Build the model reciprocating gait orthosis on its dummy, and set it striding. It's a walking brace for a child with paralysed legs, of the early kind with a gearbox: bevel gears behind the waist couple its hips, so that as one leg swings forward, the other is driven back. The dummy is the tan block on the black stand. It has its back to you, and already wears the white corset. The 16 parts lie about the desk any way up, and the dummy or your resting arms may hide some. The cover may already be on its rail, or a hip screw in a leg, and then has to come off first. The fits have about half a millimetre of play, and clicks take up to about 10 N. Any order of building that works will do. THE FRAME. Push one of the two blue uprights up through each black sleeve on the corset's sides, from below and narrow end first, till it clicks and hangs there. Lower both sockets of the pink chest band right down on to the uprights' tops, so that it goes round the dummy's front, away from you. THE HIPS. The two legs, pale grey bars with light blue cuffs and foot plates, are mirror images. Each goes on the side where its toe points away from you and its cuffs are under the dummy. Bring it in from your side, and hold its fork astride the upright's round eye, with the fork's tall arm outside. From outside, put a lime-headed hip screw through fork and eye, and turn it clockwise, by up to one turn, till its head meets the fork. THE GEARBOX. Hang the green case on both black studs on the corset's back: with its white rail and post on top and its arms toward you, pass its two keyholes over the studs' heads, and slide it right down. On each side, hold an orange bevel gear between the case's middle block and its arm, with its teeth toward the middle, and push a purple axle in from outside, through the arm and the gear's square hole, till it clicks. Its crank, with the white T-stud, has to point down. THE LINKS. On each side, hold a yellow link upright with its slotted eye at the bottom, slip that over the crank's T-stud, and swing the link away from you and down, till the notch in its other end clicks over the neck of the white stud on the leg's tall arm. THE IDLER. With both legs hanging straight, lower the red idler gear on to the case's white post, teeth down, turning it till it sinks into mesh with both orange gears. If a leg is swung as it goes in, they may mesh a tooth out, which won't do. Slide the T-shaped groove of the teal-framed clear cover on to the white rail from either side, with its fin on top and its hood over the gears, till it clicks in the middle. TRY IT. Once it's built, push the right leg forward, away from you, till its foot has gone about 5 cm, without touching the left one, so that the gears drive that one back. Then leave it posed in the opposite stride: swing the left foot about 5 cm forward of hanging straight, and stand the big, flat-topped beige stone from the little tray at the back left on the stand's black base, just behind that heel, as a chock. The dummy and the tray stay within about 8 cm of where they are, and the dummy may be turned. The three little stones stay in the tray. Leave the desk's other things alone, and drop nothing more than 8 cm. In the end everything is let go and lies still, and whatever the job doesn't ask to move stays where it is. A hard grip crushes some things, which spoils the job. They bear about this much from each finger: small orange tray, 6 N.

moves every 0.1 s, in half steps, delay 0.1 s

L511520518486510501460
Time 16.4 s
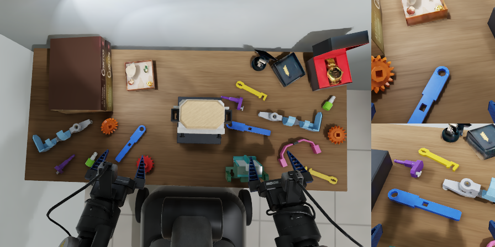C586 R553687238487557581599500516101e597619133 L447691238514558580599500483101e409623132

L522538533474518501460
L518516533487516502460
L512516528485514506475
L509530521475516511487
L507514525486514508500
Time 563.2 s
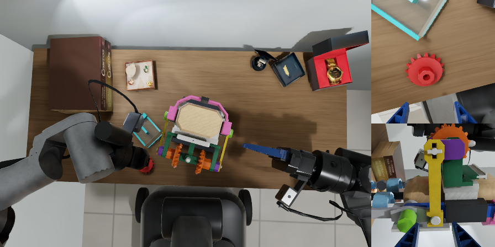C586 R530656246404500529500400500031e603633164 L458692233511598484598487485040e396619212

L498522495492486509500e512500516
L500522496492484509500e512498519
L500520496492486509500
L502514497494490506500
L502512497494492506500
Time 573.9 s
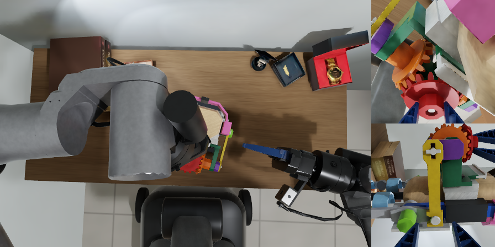C586 R530656246404500529500400500031e603633164 L496640237514597480587498549022e422576241

hold
hold
L502500501499498502519
L502500501499498502519
L500500500500500500513
hold
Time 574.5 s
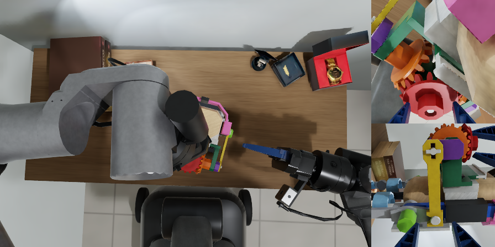C586 R530656246404500529500400500031e603633164 L496640237513597479587498549039e422576241

hold
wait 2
L498488503
L497478505
L494456510
L492438514
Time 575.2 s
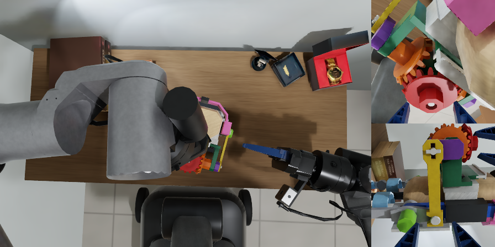C586 R530656246404500529500400500031e603633164 L495636238513597479587499549039e422575241

L496460511
L500488504
hold
hold
L490500501498510487484
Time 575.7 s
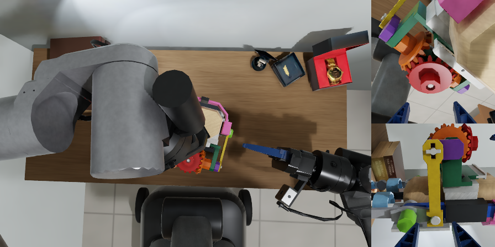C586 R530656246404500529500400500031e603633164 L495631239514597480587498549039e420573240

L481500505496518475484
L478502510496518470491
L478502510497520469500
L477504512498518467500
L476506514500516468500
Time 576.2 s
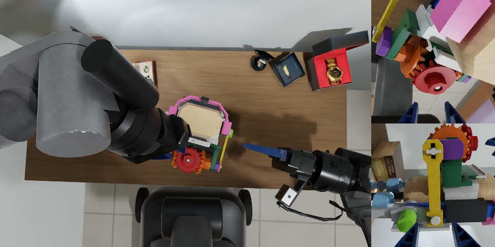C586 R530656246404500529500400500031e603633164 L490631242534590473592474531024e408580235

L473508515502518469500
L474510517503518470500
L472514521506516469500
L468516523507514467500
L465522526511512469500
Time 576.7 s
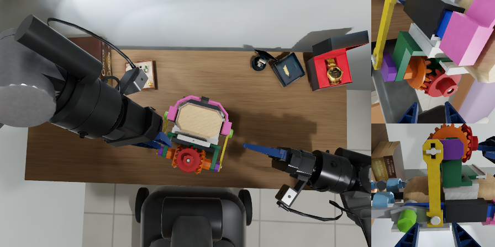C586 R530656246404500529500400500031e603633164 L482634246554578469584447512024e398588227

L464528530514512471500
L462536531518510473500
L458544534522508473500
L457550531524504479500
L460552530525500484500
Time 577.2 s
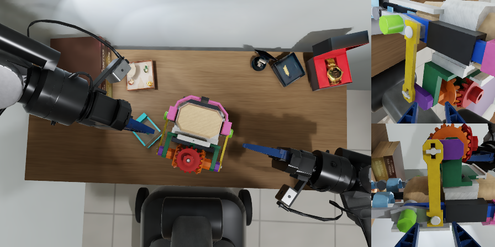C586 R530656246404500529500400500031e603633164 L472643254569568477568427490024e391596218

L469540522519500490500
L470542520517500494500
L468550523525500493500
L469550519521498496500
L466552515522498498500
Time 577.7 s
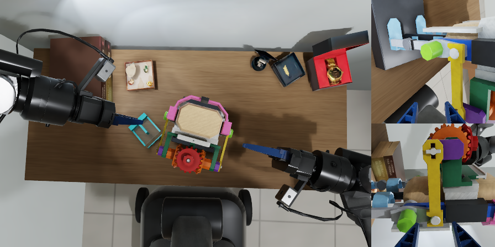C586 R530656246404500529500400500031e603633164 L464655260574566490562426474024e387602210

L465558517525498500500e488528464
L468556512522498501500e492530466
L473556508522500501500
L469562506523500504500
L471562502523500504500
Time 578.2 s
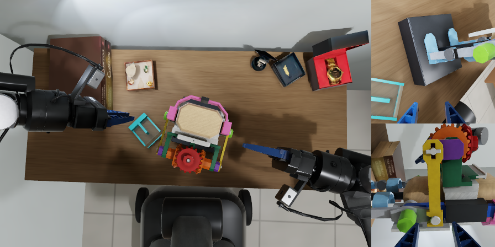C586 R530656246404500529500400500031e603633164 L456670264573568506564436458024e385608202

L471562498522500506500
L471564495521500507500
L470566492521502507500
L483542493511500504500
L483542490509500505500
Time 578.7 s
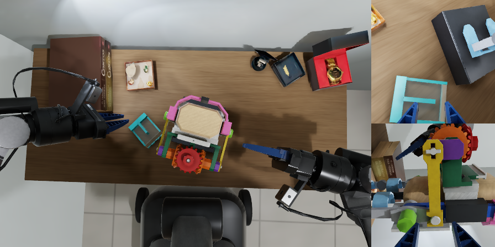C586 R530656246404500529500400500031e603633164 L448685263569570518567448446024e384612194

L477554487517504507500
L474562481517504507500
L482542487509502505500
L486534488505502503500
L489532487508504502500
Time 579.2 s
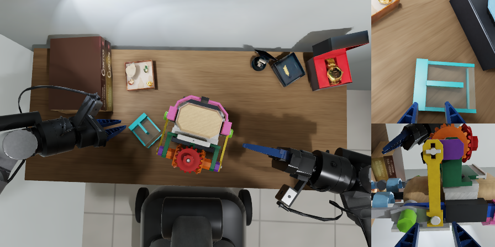C586 R530656246404500529500400500031e603633164 L443696261566571524566459437024e384616188

L489532482505502503500
L491524488505502503500
L492520491e508520482
L495516493503502502500e509522484
L497512494
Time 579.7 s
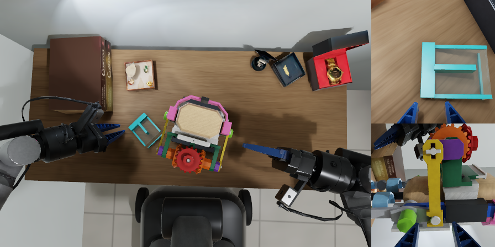C586 R530656246404500529500400500031e603633164 L441703257565572525566464434024e385620185

L496510495
L498510496502500501500
L498510495
L498510495502502501500
L499508497
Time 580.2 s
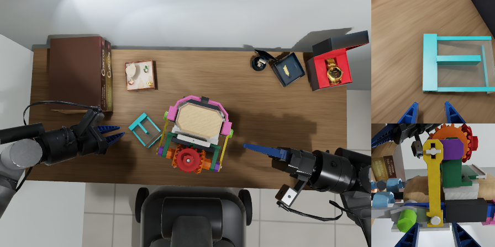C586 R530656246404500529500400500031e603633164 L440705256565572526565465433024e386622183

L498504499e508514491
Le507512492
hold
hold
hold
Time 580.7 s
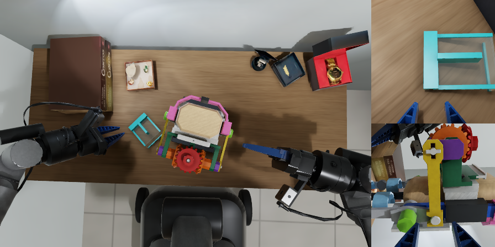C586 R530656246404500529500400500031e603633164 L440705256565572526565466432024e388624183

L511512504
L518520508
L521518507502502501500
L515514506
L513514505
L510512506
